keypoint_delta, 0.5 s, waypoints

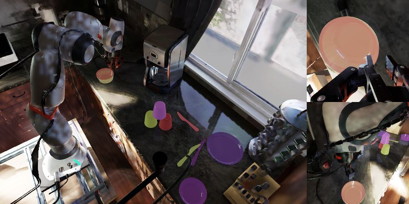R -278 822 1016, -22 97 -7, 95 23 23, 27. Camera 915, 0 76 65, 100 0 0

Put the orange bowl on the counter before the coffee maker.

R495527503506502505497499503
